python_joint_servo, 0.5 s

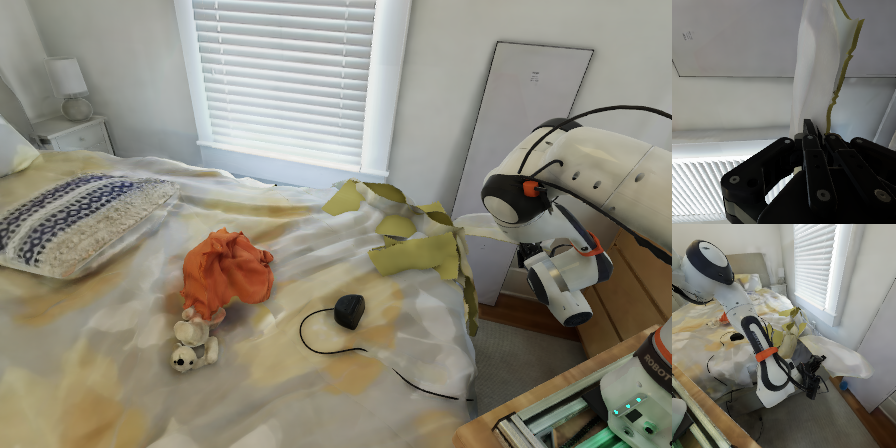R joints 19 81 -33 -122 -149 91 130, 534 -312 46, 91 -42 0, 2 5 -100, 5. Camera -68 646 712, 75 -35 -56, -40 -91 4
arm.servo_j([0.337, 1.412, -0.580, -2.129, -2.595, 1.593, 2.269])
arm.gripper.move(0.005)

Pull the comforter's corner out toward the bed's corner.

arm.servo_j([0.467, 1.264, -0.631, -2.296, -2.625, 1.710, 2.363])
arm.gripper.move(0.000)
